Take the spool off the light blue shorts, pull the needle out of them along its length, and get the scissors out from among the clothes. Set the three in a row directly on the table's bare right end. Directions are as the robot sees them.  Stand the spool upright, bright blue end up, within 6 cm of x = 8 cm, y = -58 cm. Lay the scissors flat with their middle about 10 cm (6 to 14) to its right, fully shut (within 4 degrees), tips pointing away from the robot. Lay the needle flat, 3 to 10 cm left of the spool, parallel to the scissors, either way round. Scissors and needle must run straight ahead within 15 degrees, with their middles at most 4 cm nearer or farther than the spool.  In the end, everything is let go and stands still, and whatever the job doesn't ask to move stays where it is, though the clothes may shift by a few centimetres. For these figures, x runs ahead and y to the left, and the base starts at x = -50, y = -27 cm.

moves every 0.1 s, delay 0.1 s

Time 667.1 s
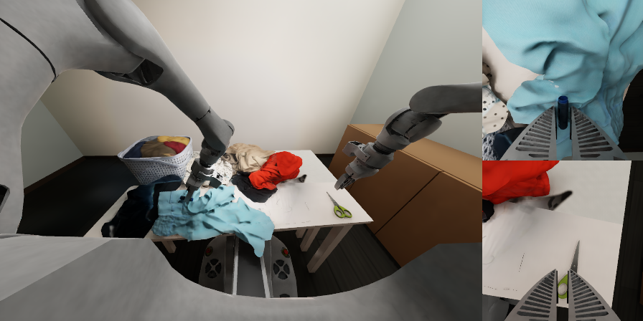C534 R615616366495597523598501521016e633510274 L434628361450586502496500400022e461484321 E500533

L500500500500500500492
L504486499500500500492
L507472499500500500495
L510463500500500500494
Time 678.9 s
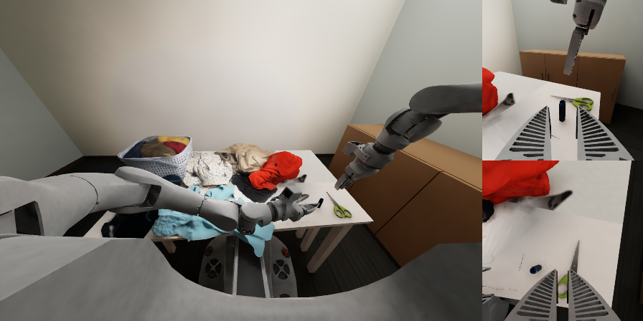C534 R615616366495597523598501521016e633510274 L581623353586528542544499410044e434555320 E500533

done
